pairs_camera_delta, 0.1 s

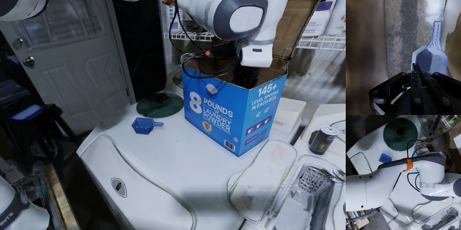R 211 -36 562, 2 75 66, 83 -39 40, 1. Camera 436, -8 -83 -56

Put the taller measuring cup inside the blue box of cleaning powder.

position x=-1 y=+7 z=+15 rotation rx=+1.5 ry=-0.4 rz=-1.6 grip=-1
